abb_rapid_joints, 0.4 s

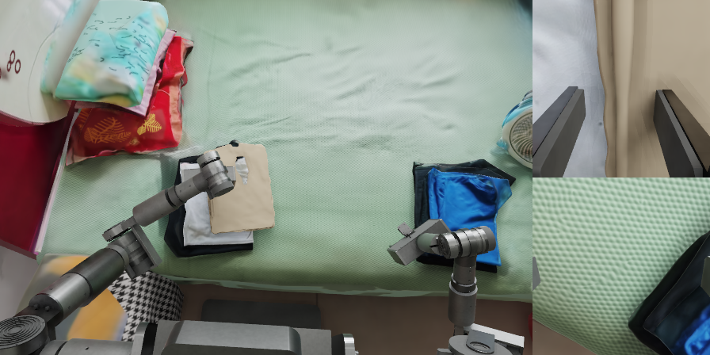R joints 118 -59 -88 -117 36 123 -24, 383 -430 89, 32 -1 -95, 58 -79 21, 80. L joints -129 -97 148 -88 -17 117 -70, 520 179 85, 16 16 -97, 19 -97 -12, 32. Camera 42 -40 1194, 43 3 -90, 6 -100 -1
T_ROB_R: MoveAbsJ [118.0,-58.9,-88.0,-117.4,35.9,123.4,-24.2], vmax, fine, tool0;
T_ROB_R: g_MoveTo 80.0;
T_ROB_L: MoveAbsJ [-128.9,-97.1,147.6,-87.9,-17.4,116.8,-70.4], vmax, fine, tool0;
T_ROB_L: g_MoveTo 32.1;

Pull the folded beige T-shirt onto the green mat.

T_ROB_R: MoveAbsJ [117.5,-58.8,-87.9,-117.7,36.0,123.3,-24.1], vmax, fine, tool0;
T_ROB_L: MoveAbsJ [-128.9,-97.1,147.6,-87.9,-17.4,116.7,-70.4], vmax, fine, tool0;
T_ROB_L: g_MoveTo 0.0;
